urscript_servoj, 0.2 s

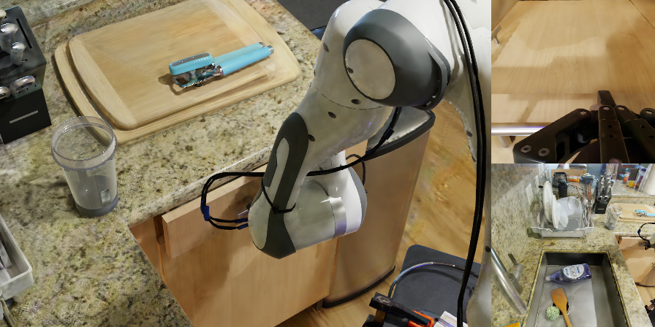R joints -30 35 6 -144 19 202 -11, 446 -257 63, 30 -22 -93, 58 81 -1, 0. Camera 161 572 1190, 25 -61 -75, -93 -37 0
servoj([-0.5295, 0.6090, 0.1041, -2.5157, 0.3387, 3.5187, -0.1931])
rq_move(255)

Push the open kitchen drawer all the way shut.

servoj([-0.5553, 0.6464, 0.1187, -2.4596, 0.3132, 3.5690, -0.1893])
